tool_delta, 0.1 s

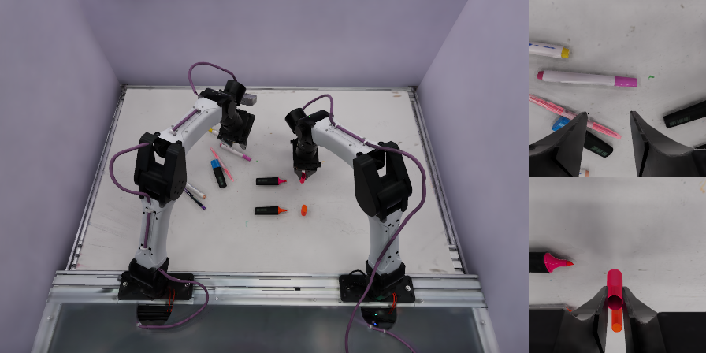R 120 897 493, 0 99 13, 100 0 1, 15. L -88 875 596, 20 94 28, 93 -9 -35, 42. Camera 954, 0 88 48, 100 0 0

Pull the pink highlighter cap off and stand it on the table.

R499504524498502502485 L517473504509505468499
